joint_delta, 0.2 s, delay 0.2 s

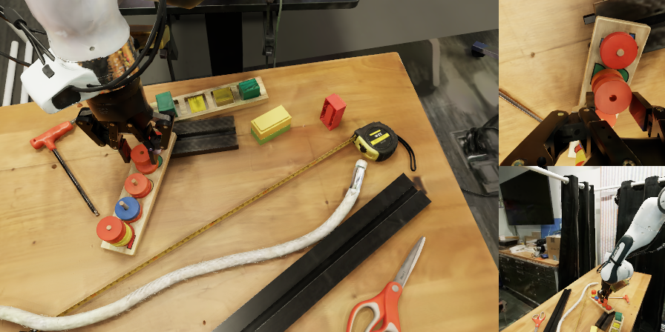R joints -13 30 5 -127 4 165 -8, 575 -76 65, 15 3 -99, 8 100 4, 36. Camera 869 92 601, -46 0 -89, 0 100 0

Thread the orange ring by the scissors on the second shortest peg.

R499515502509499504500464
